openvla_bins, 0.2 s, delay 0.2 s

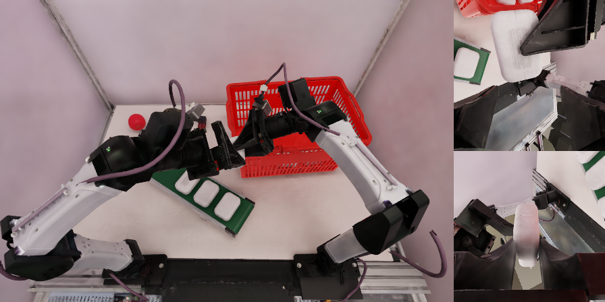R 26 -3 645, -89 26 37, 46 49 74, 27. L -2 27 593, 65 -11 75, 70 -29 -65, 86. Camera 872, -2 -56 -83

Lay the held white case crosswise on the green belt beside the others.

128 128 128 128 132 124 0 132 129 132 129 125 126 255
